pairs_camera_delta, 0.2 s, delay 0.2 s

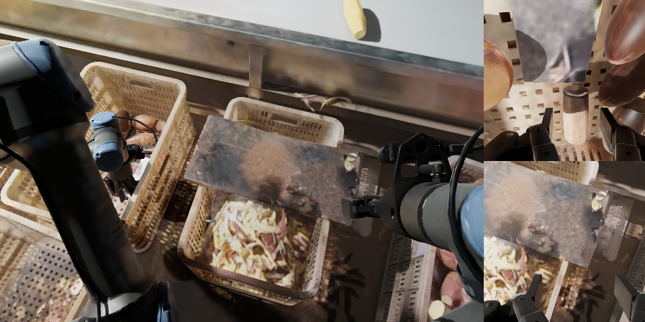R 231 74 556, -1 5 100, 100 -5 1, 69. L -386 135 1062, 2 81 58, 95 16 -26, 47. Camera 1053, -1 -47 -88

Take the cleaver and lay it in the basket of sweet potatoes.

R: position x=+0 y=+0 z=+0 rotation rx=+0.0 ry=+0.0 rz=+0.1 grip=+1 | L: position x=-1 y=-46 z=-64 rotation rx=+0.1 ry=+0.0 rz=+0.0 grip=+1
